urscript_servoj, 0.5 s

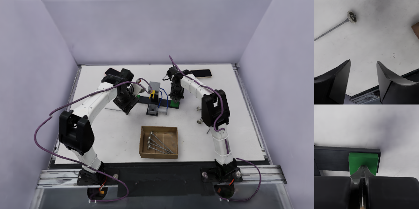R joints 26 131 111 -57 8 35, 425 -105 42, 26 -3 -97, -17 -99 -2, 0. L joints -24 100 87 -65 1 21, 313 181 136, 19 -10 -98, -69 -72 -6, 49. Camera -158 15 926, 53 -1 -85, -2 -100 0
servoj([0.4469, 2.2795, 1.9312, -1.0031, 0.1442, 0.6042]) # right
rq_move(255) # right
servoj([-0.4132, 1.7368, 1.5210, -1.1405, 0.0250, 0.3624]) # left
rq_move(124) # left

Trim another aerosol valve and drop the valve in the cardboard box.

servoj([0.4472, 2.2976, 1.9190, -0.9835, 0.1457, 0.6053]) # right
servoj([-0.3252, 1.8839, 1.6103, -1.2131, 0.1015, 0.9569]) # left
rq_move(121) # left
